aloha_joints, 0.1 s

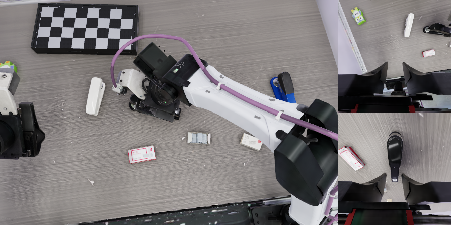R joints 40 121 92 -45 -9 -29, 325 -12 51, 10 30 -95, 94 -33 -1, 50. L joints -5 63 62 -53 2 4, 257 279 202, 56 -10 -82, -17 -99 0, 49. Camera 120 11 733, 27 -5 -96, -12 -99 2
[-0.086, 1.100, 1.074, -0.931, 0.040, 0.070, 0.55, 0.700, 2.109, 1.614, -0.793, -0.157, -0.503, 0.56]

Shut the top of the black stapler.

[-0.086, 1.100, 1.074, -0.931, 0.040, 0.070, 0.56, 0.681, 1.991, 1.624, -0.898, -0.164, -0.511, 0.56]
